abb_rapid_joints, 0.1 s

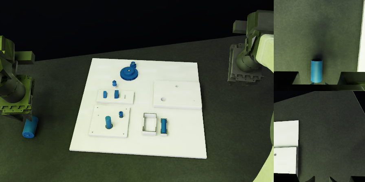R joints -19 94 69 -31 0 0, 369 -374 109, 53 -18 -83, -32 -95 0, 30. L joints -3 105 78 -43 2 6, 380 228 81, 36 -6 -93, -16 -99 0, 22. Camera -131 12 717, 65 -12 -75, -19 -98 0
T_ROB_R: MoveAbsJ [-18.8,94.4,69.4,-30.5,0.0,0.2], vmax, fine, tool0;
T_ROB_R: g_MoveTo 30.3;
T_ROB_L: MoveAbsJ [-2.8,104.5,78.4,-42.7,2.4,5.6], vmax, fine, tool0;
T_ROB_L: g_MoveTo 21.6;

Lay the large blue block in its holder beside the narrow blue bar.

T_ROB_R: g_MoveTo 30.0;
T_ROB_L: MoveAbsJ [-2.0,103.9,76.1,-40.3,2.6,7.3], vmax, fine, tool0;
T_ROB_L: g_MoveTo 22.1;
